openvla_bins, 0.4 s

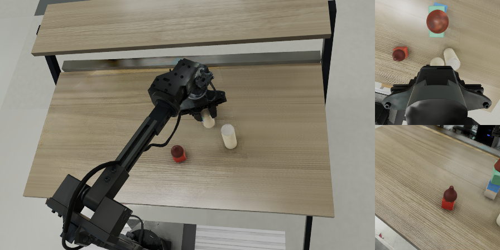R 37 -26 667, 22 40 89, 95 -29 -11, 19. Camera 766, -21 -40 -89

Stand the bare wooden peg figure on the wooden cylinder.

150 134 132 131 133 133 33
